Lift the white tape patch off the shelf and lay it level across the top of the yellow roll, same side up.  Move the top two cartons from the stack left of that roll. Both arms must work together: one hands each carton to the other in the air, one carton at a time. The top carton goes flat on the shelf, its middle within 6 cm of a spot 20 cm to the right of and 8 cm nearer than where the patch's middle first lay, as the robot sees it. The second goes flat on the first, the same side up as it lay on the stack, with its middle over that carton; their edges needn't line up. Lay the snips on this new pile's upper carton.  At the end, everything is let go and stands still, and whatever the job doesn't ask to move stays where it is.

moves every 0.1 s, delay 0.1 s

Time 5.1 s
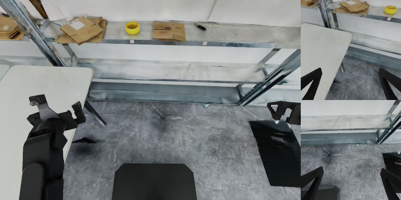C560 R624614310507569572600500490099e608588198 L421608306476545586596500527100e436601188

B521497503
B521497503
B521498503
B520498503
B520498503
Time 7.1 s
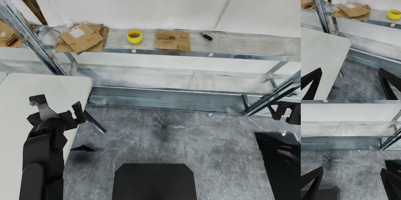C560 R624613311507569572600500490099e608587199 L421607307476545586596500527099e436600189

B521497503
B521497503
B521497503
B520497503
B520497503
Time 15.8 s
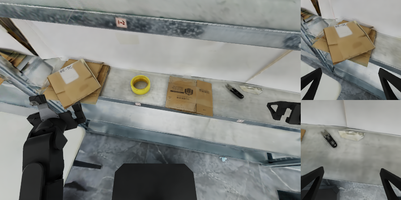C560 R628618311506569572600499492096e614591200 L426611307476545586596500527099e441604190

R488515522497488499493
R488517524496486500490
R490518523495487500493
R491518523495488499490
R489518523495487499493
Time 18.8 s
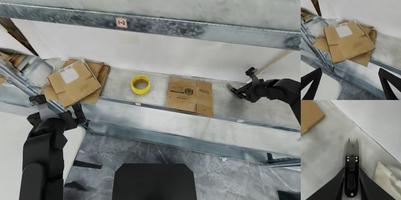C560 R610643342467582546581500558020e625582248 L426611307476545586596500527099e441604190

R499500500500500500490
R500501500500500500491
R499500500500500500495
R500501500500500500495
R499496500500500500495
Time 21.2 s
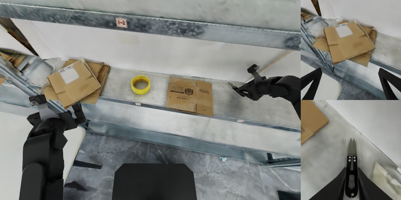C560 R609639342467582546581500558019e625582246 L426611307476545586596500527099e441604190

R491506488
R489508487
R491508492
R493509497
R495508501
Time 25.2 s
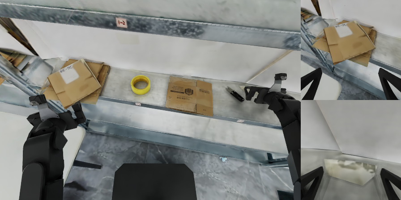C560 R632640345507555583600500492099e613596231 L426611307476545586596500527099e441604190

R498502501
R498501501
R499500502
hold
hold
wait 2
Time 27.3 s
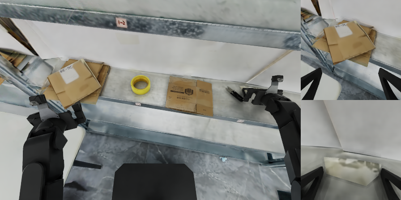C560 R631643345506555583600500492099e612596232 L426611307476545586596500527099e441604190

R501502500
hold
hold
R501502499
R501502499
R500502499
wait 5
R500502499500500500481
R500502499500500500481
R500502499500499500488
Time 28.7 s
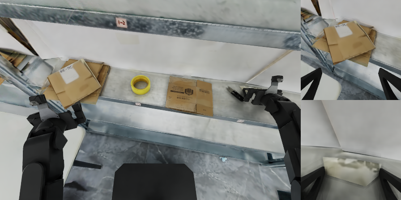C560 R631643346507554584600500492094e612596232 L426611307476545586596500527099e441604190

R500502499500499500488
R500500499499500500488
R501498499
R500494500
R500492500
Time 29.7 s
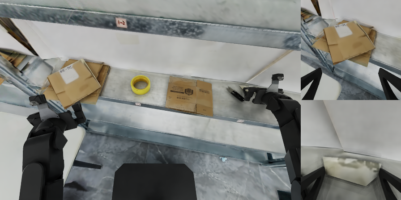C560 R630641345506557582600500493093e612596231 L426611307476545586596500527099e441604190

R503474495504500500490
R504478497504500500490
R506485500503501499490
R507488501
R506489501
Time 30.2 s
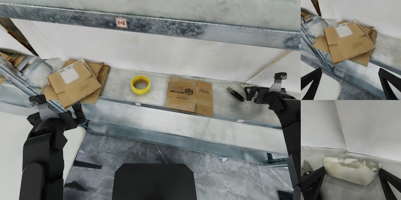C560 R629637343505557582600501493093e612597229 L426611307476545586596500527099e441604190

R506488501
R506489501
R506492500
R505495499
R504497500
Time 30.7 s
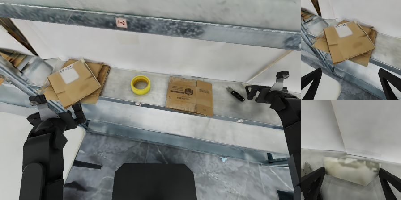C560 R630635344506555583600500493093e612596228 L426611307476545586596500527099e441604190

R502498500
hold
hold
R494498498500498500490 L495501505498499500484
R488497495 L491502511496499499484
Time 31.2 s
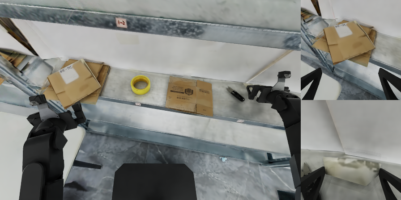C560 R630634343506555583600500493093e613596227 L426612307476547585596500527092e439604192

R478494491500496500490 L482499523495499498477
R468493488500494500490 L473501529492498498486
R469493491501494501490 L471500525494498501492
R464494490501494502490 L475500523495499500486
R459495489500494502490 L477505521492499498486
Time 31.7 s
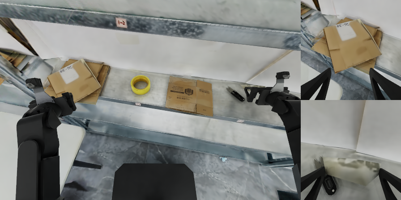C560 R623630339501555583600498500093e612596222 L420611318477555580596498529064e434607205

R454495486501493502490 L472504523492498499492
R465497491501495502490 L478497520496498501500
R465497491500495502490 L479500517495498500487
R461496489500494502490 L478504517493499499487
R453495486500492502490 L472504522493499499493
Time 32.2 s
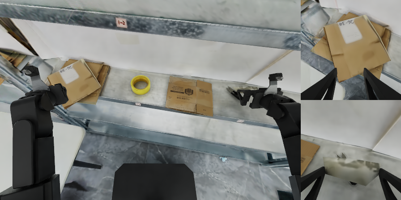C560 R608625333494555583600498509093e609598216 L411615326478567571595498531038e427607218

R463499489500494502490 L477497518496498500500
R464497493501494502490 L479500516495498500488
R460497493500494501490 L478503518493499499487
R452497491500492501490 L473504522492498499493
R464499494500494502490 L480498517496499501500
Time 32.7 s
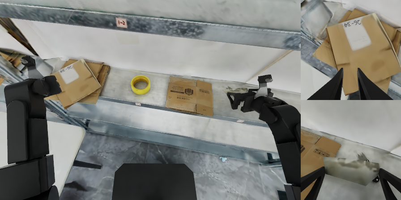C560 R592623329485555582598499519093e606599212 L402615336479574564594498534024e421605230

R467500498500494501490 L484502514495499500489
R463501502499493501490 L483506514493500499488
R452500503500491502490 L478505520492499499493
R465498505501494502490 L482497516496499500500
R467496509501495501490 L484500513496500500494
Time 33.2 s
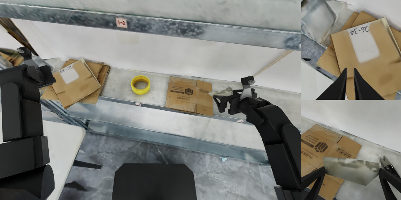C560 R579623328476556579596500529093e604601213 L396615343480579558594498535012e417601241

R463498511501493501490 L484504513493500499494
R451497513502491502490 L478506516492499499500
R464499509501494502490 L482497515496499500506
R466500509500494502490 L485500509496499501500
R462500511500492501490 L486504508495499500496e485487511
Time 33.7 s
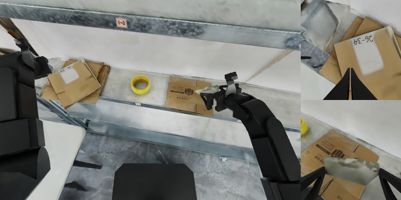C560 R566622331468555577592499538093e600604219 L391615351481583552593498536002e413596251

R453500514500491501490 L484506510494499500500e484484514
R465501510500494502490 L484499509497499501500
R466502508500494502490 L486499507498499501500
R463503509499493501490 L488504506496500500500
R453501513500491501490 L485505507495499500500
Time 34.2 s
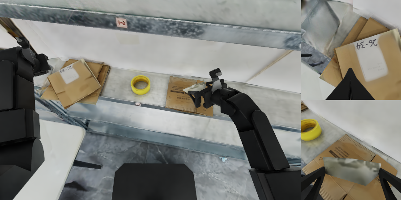C560 R552622334460555573587500549093e597605226 L388618354483587547593499537000e410593256

R464499511501494501490 L486498506
R466501509500494501490 L489500503
R462503509499493500490 L491504500
R452500512500491501490 L491505500
R463498510500493502490 L492501501e491493501
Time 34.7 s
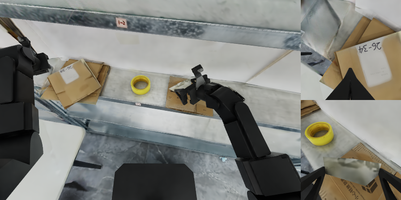C560 R534622339450555567580500560092e591607236 L386620357483588544593499538000e409590259

R466501509500494501490 L492499502e490492502
R463503510500493500490 L490500501
R452501511500491501490 L489501501
R464499509500494501490 L492500501
R468502510500495500490 L492499500
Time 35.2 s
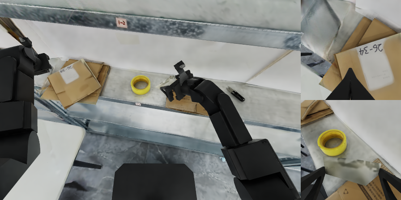C560 R522622342444555562574500567092e585607245 L385621358483588544593499537000e408589260

R464505511500495500490 L493498500
R457504512499494501490 L492499500
R455504512500494501490 L493499500
R462507513500495500490 L493499500
R465508511499496500490 L493498500
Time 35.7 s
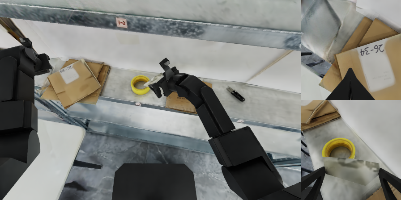C560 R507625348439555557569500573092e578607254 L385622358483588544593499538000e408589260

R474504507 L493498500
R476502505 L493498499
R478502506500498500490 L493498499
R476501506500497501490 L494498500
R477499506500497501490 L496499500
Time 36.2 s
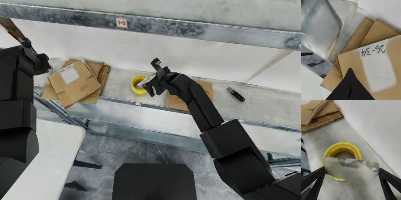C560 R500627350438555556567501574092e574606259 L383621358482588544593500538000e407588261

R481500504 Le495496500
R482500503 Le495496500
R482499503 L497501498
R481499503501497500490e494496512 L499502499
R481498504e495495514 L500502500
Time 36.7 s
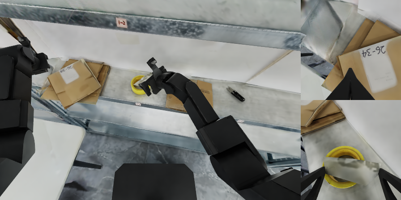C560 R497629352437555555566501575092e571605261 L383621359482588544593500537000e406587261

R485498503 L500502500
R491499502 L501502500
R492499501
R492498501
R492498501
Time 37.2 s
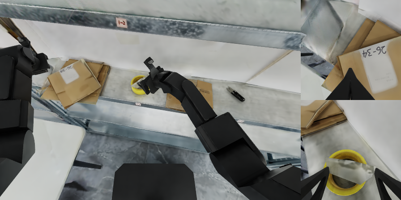C560 R495629352437555554565500576079e571604264 L383621359482588544593500537000e406587261

R492497501
R493497500
R500500500 L500500500
R500500500
hold
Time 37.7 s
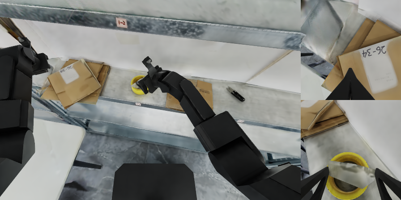C560 R493628352436554554564500576080e570604264 L383621359482588544593500537000e406586261

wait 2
R503496500500500499509 L498504507
R504491499500500499509 L495508514
R505483498501501501512 L494512523
R506478498502501501508 L494514527
R506485499501501501505 L497512517
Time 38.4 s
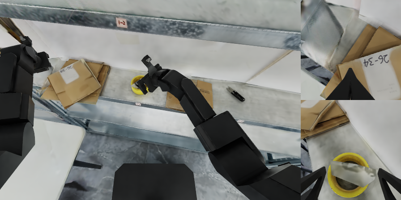C560 R493625352436556553564500577092e570604264 L380624365481587545593500538000e406584266

R506488498501500501506 L499515512497500498500
R508490497500501500506 L501516515
R508489497 L501517512
R508493498e509500498 L506513509
R508497497e510500498 L509516504
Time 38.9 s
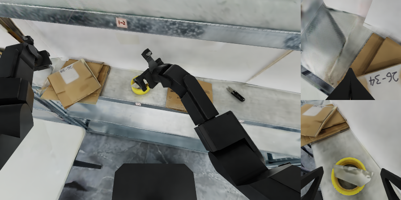C560 R493617352435554554565501576099e571604264 L375628372481588544592501539000e406577275

R509501497 L511515502
R509499498 L511513502
R508499498 L510509505
R508499498 L509507504
R509500499 L510505505
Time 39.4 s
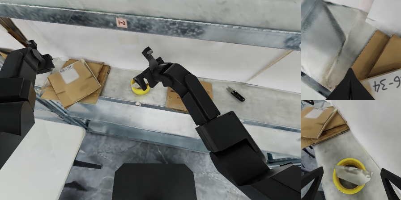C560 R494616351436554554565501576099e571604264 L375634370481588543592501539000e407577276

R509501499 L511504505
R509501499 L514504503
R510502499 L516502502
R509502500 L516501503
R509503499 L513502503
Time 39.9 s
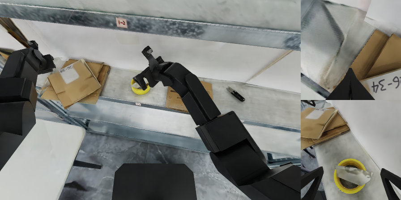C560 R494615351435554554564501576099e572604264 L377634371481588543592501539000e407577276

R509503499 L511502503
R507503499 L509501503
R503504499 L510501504
R501502499 L509502503
R501502499 L508502503
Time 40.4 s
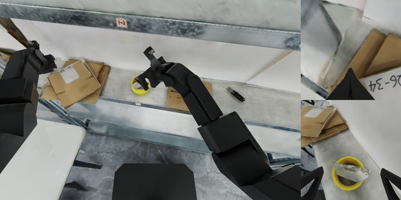C560 R495616350436555554565500576099e573604264 L379634371482588544593500538000e407578276

L504501501
hold
hold
hold
hold
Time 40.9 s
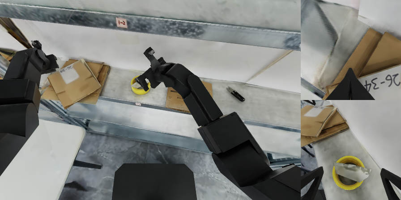C560 R496616350436555554565500576099e573604263 L380634371482588544593500537000e408579275

L501500500
L502500499
L505501497
L508501495
L510501495
L511500496
L512500496
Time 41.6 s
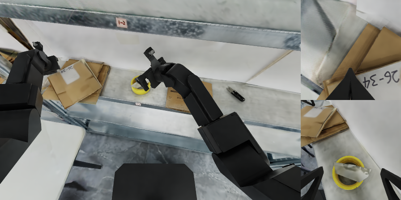C560 R496616350436555554565500576099e573604263 L382634369482588543593500538000e409582273

L512501495
L512501495
L511502494
L508502497
L504502499
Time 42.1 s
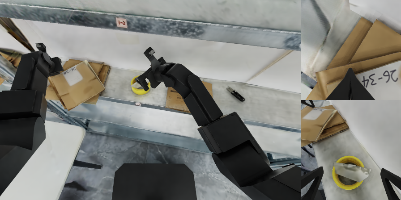C560 R496616350436555554565500576099e573604263 L387634367482588544593500537000e411585270

L500498500
L498494501
L497482499
L495471496
L497462493503500501500
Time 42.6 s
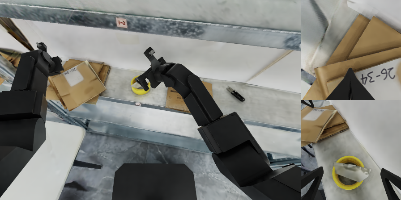C560 R496616350436555554565500576099e573604263 L389632366484589542593500537000e411586269

L498461488503500502500
L494473491502500502500
L492484498502500502500
L491493500
L491495499
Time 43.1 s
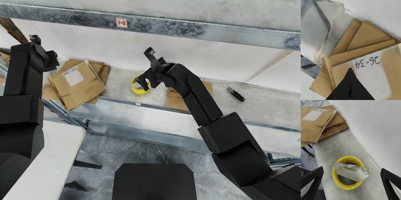C560 R496616350436555554565500576099e573604263 L391622363484589544593500536000e410588265

L491495499
L491495500
L492496500
L496499499
L499500500
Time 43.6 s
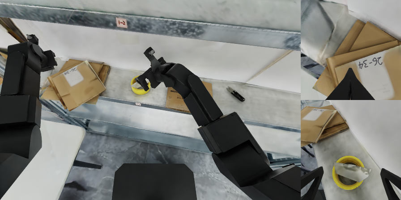C560 R496616350436555554565500576099e573604263 L389621363483588544593500536000e409588263

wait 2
R501500498502499499495 L502500496503500500514
R503500496504499497495 L504499492505501500508
R505501491508499494491 L509500481509504499509
R505502486510498493495 L513503473512505498500
R503502480511496492491 L514502466514505499507
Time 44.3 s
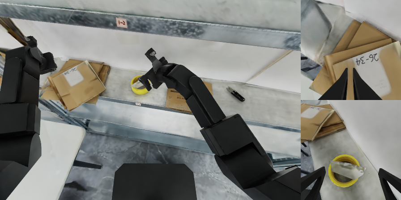C560 R498615349439553559565491576091e575604262 L391621359486584552594495534009e409591257

R505501481513496491494 L517498466516506498506
R503500485510497493500 L516497476512505499500
R503501484509497493495 L517499475511504499506
R503499484512497492495 L523499474515506497505
R502500484509497494500 L520500475512505497500
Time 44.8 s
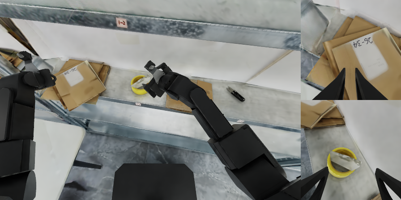C560 R502615343445548568558464573078e582605255 L397618345494567574597486521019e410598233

R502502483509497494495 L518509469509504497500
R503500484513497492495 L521503471514505496500
R502502484509497494500 L517499476511503497500
R503503482508497493495 L515509473507500493500
R504500483513497491495 L517504476510500490500
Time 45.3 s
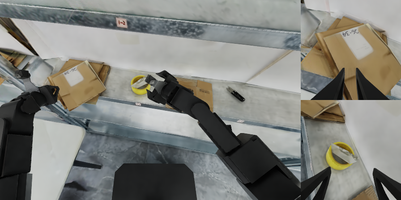C560 R506615337449542575551445566071e589605249 L403621332502554584597478512019e415601215

R505500478514496491491 L515503477508496488500
R505504477513497490495 L512510477502493485500
R504502478513497490492 L511507485502491482500
R503501478513496491495 L510504488502491482500
R504501479513496491492 L509506487501490482500
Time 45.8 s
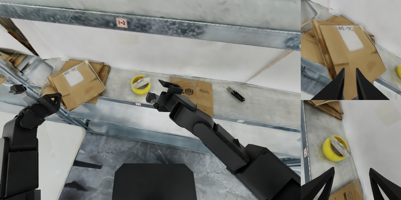C560 R510614329452529583537421549057e596604243 L408621325505544590586452518019e425604206

R505504479512496491495 L509507486500490482500
R504503480512496491493 L510506487500491482500
R505504480512497491500 L509505487501490482500
R505504480511497491493 L508505487501490482500
R504505479510497491495 L509507486500490482500
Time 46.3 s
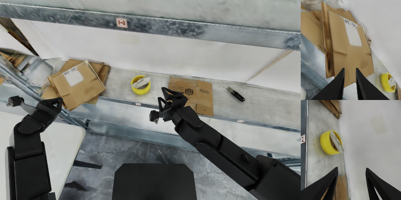C560 R514613322453518586522408531047e602602239 L410624320504543590566431530019e436607204

R504503481511497492493 L508506486500490482500
R504503481511497492500 L509505487501490482500
R504505483510497492495 L509505487501490482500
R504507484508497493500 L509505487501490482500
R502508490504498495500 L506502492501494490500
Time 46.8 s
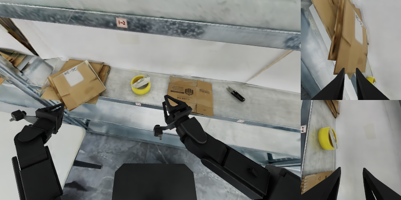C560 R517611314451504587508401509036e607599234 L413627314502542591532414539019e448610202

R501510492502499495500 L506502493501495491500e512500496
R501507492504499495500 L506502493501494489500e510500495
R502507491503499496500 L506504491500494489500
R502509492501499496500 L508505490500494488500
R501508494501499497500 L507505490500493489500
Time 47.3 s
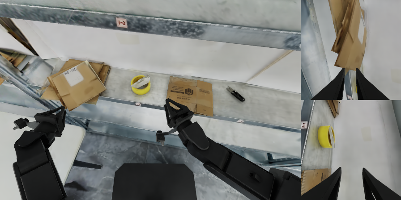C560 R518612311450501586502400503036e609598233 L414627311502541591513409540019e453610201

R500506496 L506502493500495492500e508499493
R500508496501499498500 L506501495501496493500e502498492
R500508495501499497500 L506502494500498496500
R500509495 L504502497
R499507496 L504500499
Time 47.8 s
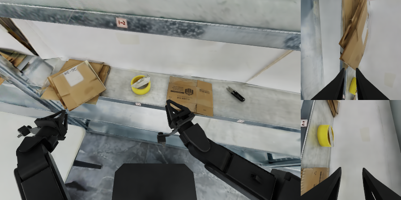C560 R519612310449499586501400500036e610598233 L416628309501540592501408540019e456610200

R498506497 L504500499
R498505497 L504500499
R498505497 L503501499
R499505498 L503501499
R500504499 L503502499
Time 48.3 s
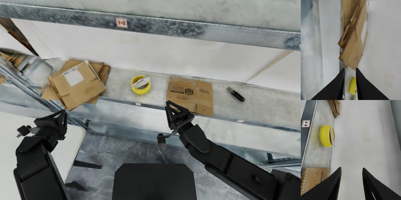C560 R518613310449500586500400500036e610598233 L415628309500540592501408540019e456610200

R500503499 L503502499
L503502500
L503501500
hold
hold
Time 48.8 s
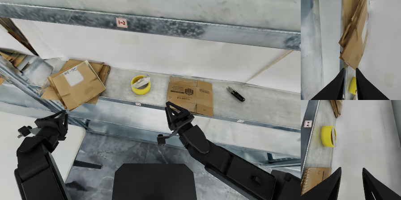C560 R518613310449501586499400500036e610598232 L416628309501540592501408540019e457609199

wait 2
L499504501503500500500
L499507503506500500500
L497518503510499498500
L495525503513499497500e495500498
L492530502510498497500e490500501
